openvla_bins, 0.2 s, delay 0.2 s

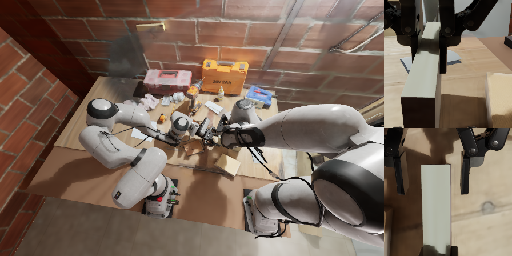R 240 81 902, 6 51 86, 40 -80 45, 20. L 184 91 953, 87 48 5, -41 79 -46, 56. Camera 929, -7 -51 -86

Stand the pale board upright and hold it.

128 128 128 128 128 128 1 128 128 128 128 128 127 1
